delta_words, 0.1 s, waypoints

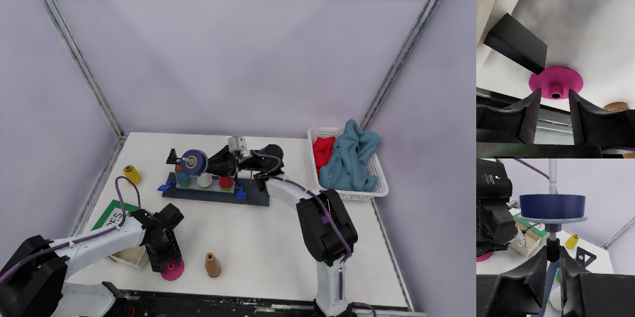R -98 564 429, -97 -14 -21, -15 -36 92, 17. L -220 828 222, 0 100 0, 89 0 46, 41. Camera 849, 0 77 63, 100 0 0

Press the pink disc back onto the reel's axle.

R right 6 down 3 near 11 cw 1 close 17 L right 1 tipaway 1 close 41
